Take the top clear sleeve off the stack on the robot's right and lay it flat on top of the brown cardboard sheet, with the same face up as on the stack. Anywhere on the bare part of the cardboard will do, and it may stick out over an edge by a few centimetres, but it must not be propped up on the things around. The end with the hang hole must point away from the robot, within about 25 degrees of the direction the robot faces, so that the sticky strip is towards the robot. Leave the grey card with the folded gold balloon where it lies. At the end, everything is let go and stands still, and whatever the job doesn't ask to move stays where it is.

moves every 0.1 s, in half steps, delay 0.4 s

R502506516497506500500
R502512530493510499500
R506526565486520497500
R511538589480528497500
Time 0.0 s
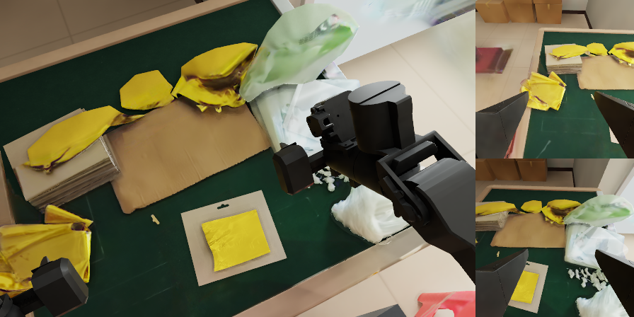C562 R525627327461561569587502549086 L421625273466564569589499545086

R516554600477534495500
R519562600477536495500
R523570596480536495500
R526574590482534496500
R529580585483532494500
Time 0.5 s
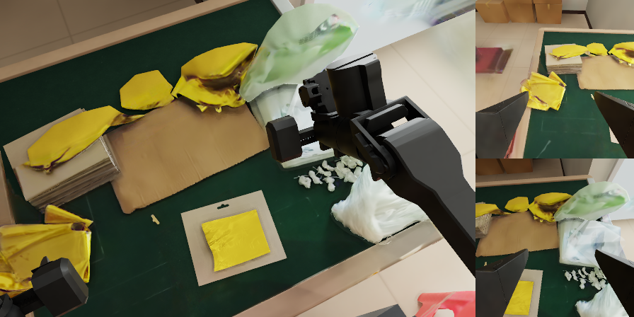C562 R526635343475571566595505531086 L421625273466564569589499545086

R532584582483532494500
R536590572483532494500
R540592568484532493500
R537586556487526493500
R534578545489524494500
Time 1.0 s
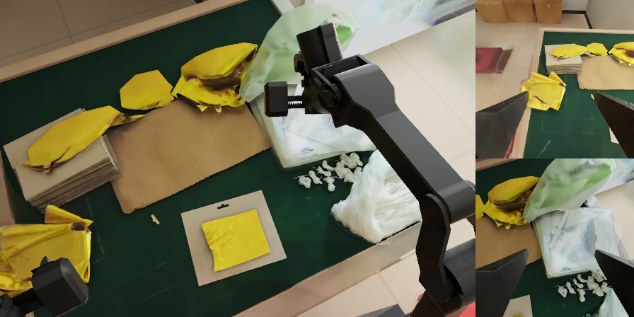C562 R531653363495581558600503504086 L421625273466564569589499545086

R523554528491516497500
R517534517496510499500
R507512507
R501502504
hold
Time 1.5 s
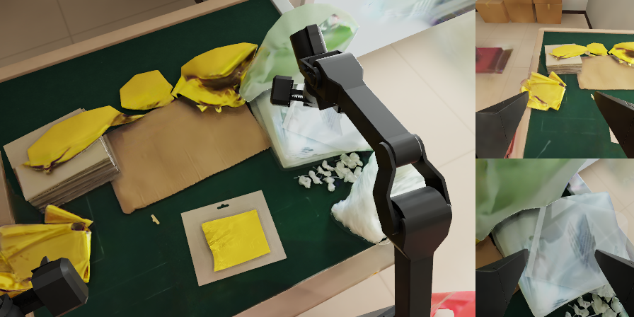C562 R540674377512588547598497480086 L421625273466564569589499545086

hold
hold
hold
R501520504
R503542508
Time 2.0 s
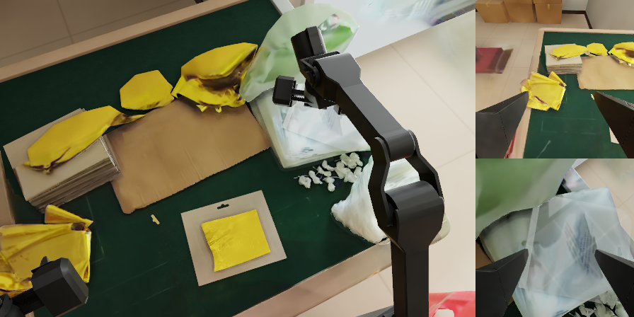C562 R541677379514588545597496477086 L421625273466564569589499545086

R501550507
R501542504
R500526503
R501518501
R491508489
R483508478
R466510458
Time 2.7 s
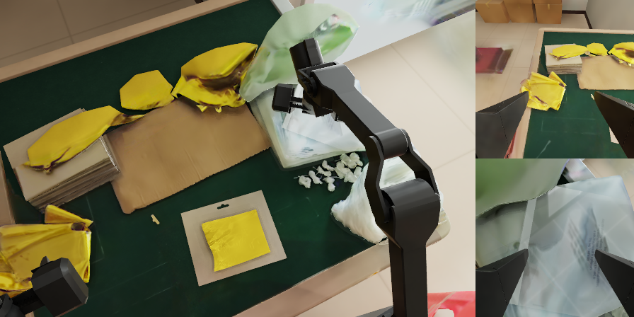C562 R541686380514588546597496477086 L421625273466564569589499545086

R454510444
R446510435
R447512434
R453512437497496500500
R454510438494492500500
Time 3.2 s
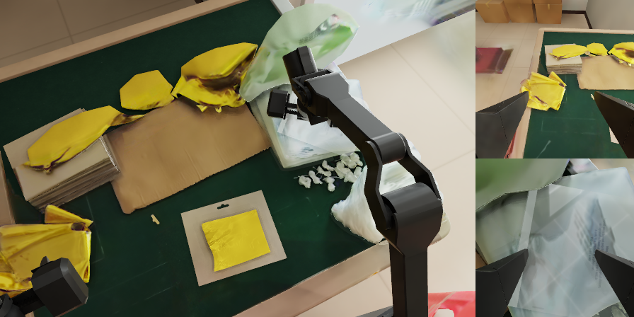C562 R537686376514587547597497477086 L421625273466564569589499545086

R468510449493480499500
R480510461494468500500
R497508475493454499500
R503508483493446499500
R507508487491444497500
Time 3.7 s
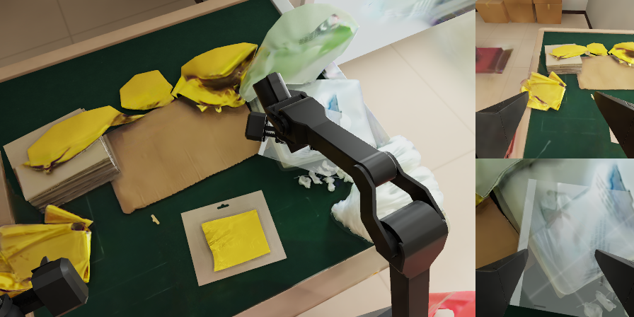C562 R524686360511588547598497482086 L421625273466564569589499545086

R508508486493444496500
R510508487491444494500
R510508487491444494500
R511506489491444494500
R511508489493444493500
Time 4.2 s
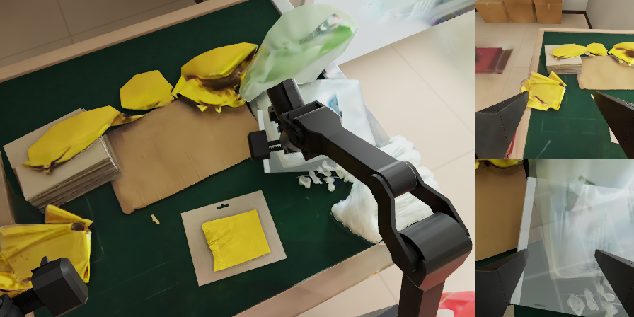C562 R525686356491590543596496527086 L421625273466564569589499545086

R513508490493444493500
R514508491493444493500
R515508493494444492500
R515508493494444492500
R515510493496444490500
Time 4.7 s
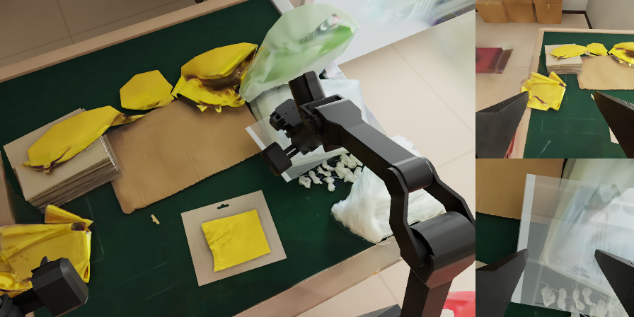C562 R528686355478592532575495566086 L421625273466564569589499545086

R518510493496444490500
R520508494496444490500
R521508496496444490500
R521508496497446489500
R520508497498448490500
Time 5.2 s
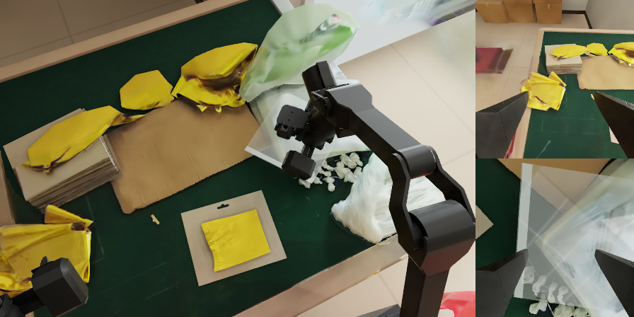C562 R532686355473595516535494594086 L421625273466564569589499545086

R516508498499462493500
R513508498499476496500
R507508496499490496500
R506508497
R503508497
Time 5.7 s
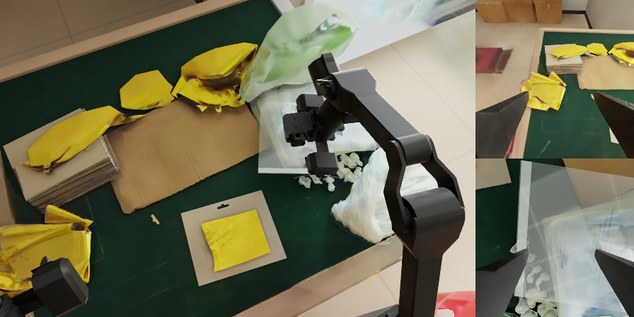C562 R537686356475597502485494599086 L421625273466564569589499545086

R504508499
R503508497
R503506497
R503508497
R503508497
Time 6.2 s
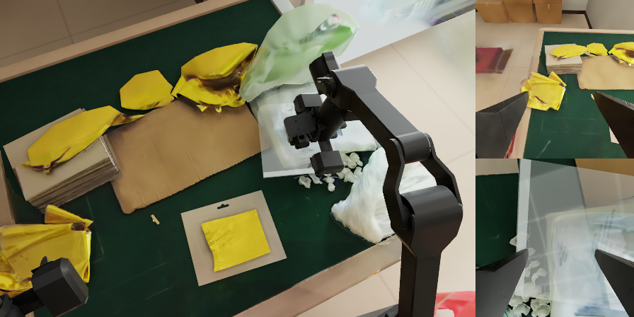C562 R537686356477597502480494598086 L421625273466564569589499545086

R503508497
R503508497
R503508497
R503508497
R503508497
R503492497
R503480494
R497460489515500493500
R489442486532498490500
R481446479551500488500
R481460470556502488500
R480476466559504494500
R480482466561506495500
R486492466559510502500
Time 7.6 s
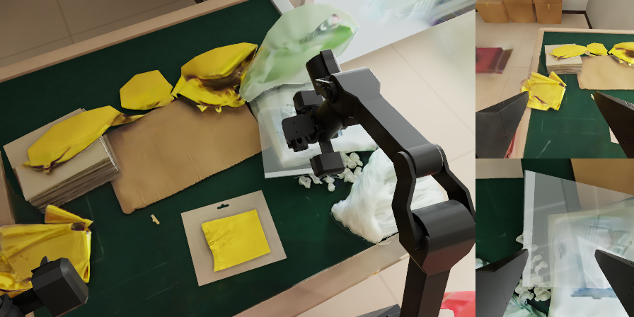C562 R537678353482597515479481596086 L421625273466564569589499545086

R488496466559510505500
R495502470554510511500
R498502476551510514500
R504502487535510512500
R503502491521506510500
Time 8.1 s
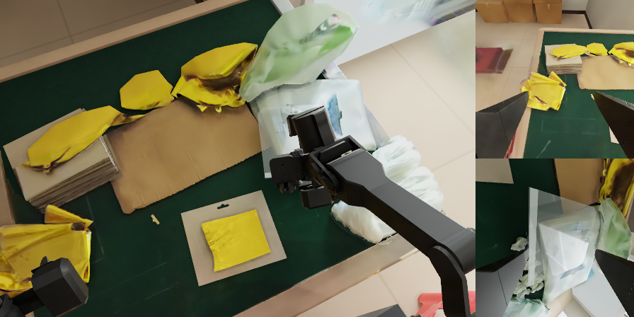C562 R532672344487574566484433572086 L421625273466564569589499545086

R501498499510502504500
hold
hold
hold
hold
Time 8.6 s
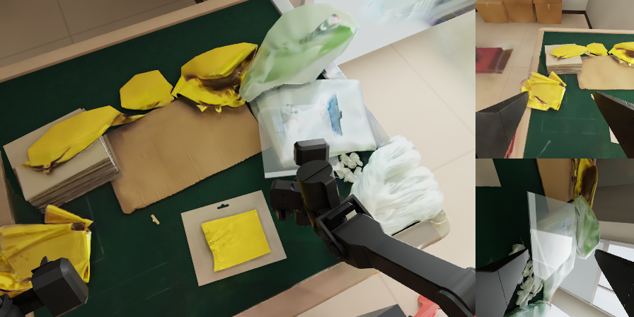C562 R532673341487553584493415552086 L421625273466564569589499545086

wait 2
R501512496
R500524492
R501536499
R500540508
R497526525
R496512535
R496500541
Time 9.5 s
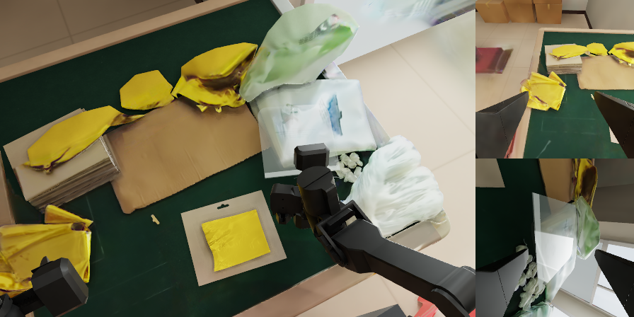C562 R532676340486552584494414551086 L421625273466564569589499545086

R495500537
R496500527
R497502517
R499496510503498500500
R500490503507498501500
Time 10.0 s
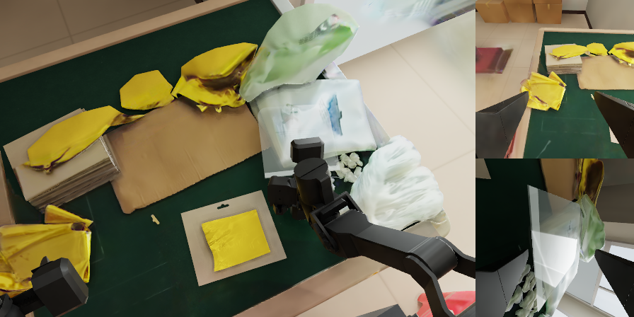C562 R531680347486552584494414551086 L421625273466564569589499545086

R500486500509500503489
R501482499511502503489
R501480501513500504480
R501482501513500504484
R503482503511502503472
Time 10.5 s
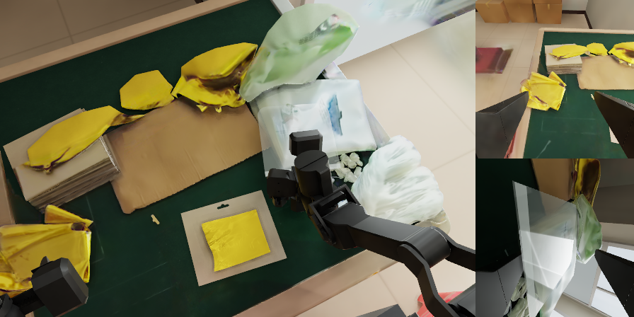C562 R531679350485549586494413548077 L421625273466564569589499545086

R500484503513500501490
R501484504514500503470
R500484506513502504490
R500490503506502503472
R503494500501500501490
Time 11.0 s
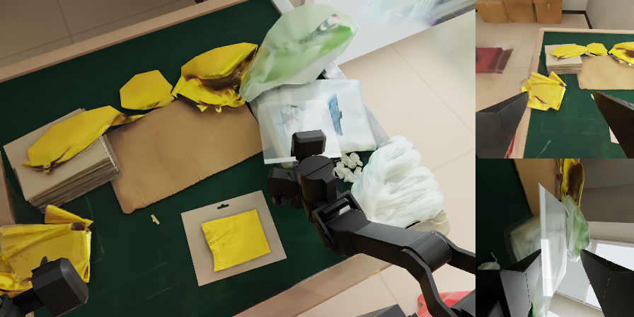C562 R531674351485539591497408539038 L421625273466564569589499545086

R501482487500500500494
R503470475
R503480480
R503494494
hold
